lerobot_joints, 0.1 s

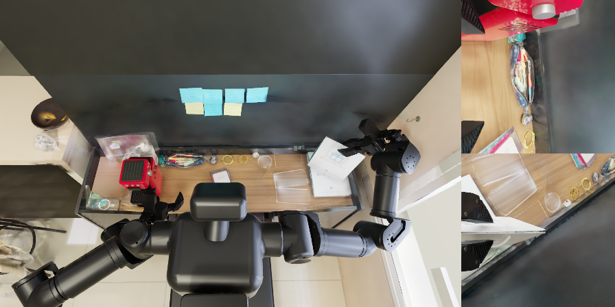R joints 3 -68 -32 -91 -4 29 98, 431 -535 259, 32 43 -85, 85 -52 5, 25. L joints 92 54 31 -161 46 7 34, 274 232 152, 82 -13 -56, -16 -99 0, 108. Camera -170 -33 1296, 48 -1 -88, 0 -100 1
{"right_j1.pos": 2.6, "right_j2.pos": -67.6, "right_j3.pos": -31.6, "right_j4.pos": -90.7, "right_j5.pos": -3.5, "right_j6.pos": 29.1, "right_j7.pos": 98.2, "right_grip.pos": 23, "left_j1.pos": 91.5, "left_j2.pos": 53.8, "left_j3.pos": 31.0, "left_j4.pos": -161.1, "left_j5.pos": 46.3, "left_j6.pos": 6.8, "left_j7.pos": 34.0, "left_grip.pos": 100}

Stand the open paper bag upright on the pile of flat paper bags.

{"right_j1.pos": 3.3, "right_j2.pos": -66.5, "right_j3.pos": -31.5, "right_j4.pos": -90.5, "right_j5.pos": -2.8, "right_j6.pos": 28.0, "right_j7.pos": 97.8, "right_grip.pos": 20, "left_j1.pos": 91.5, "left_j2.pos": 53.8, "left_j3.pos": 31.0, "left_j4.pos": -161.1, "left_j5.pos": 46.3, "left_j6.pos": 6.8, "left_j7.pos": 34.0, "left_grip.pos": 100}
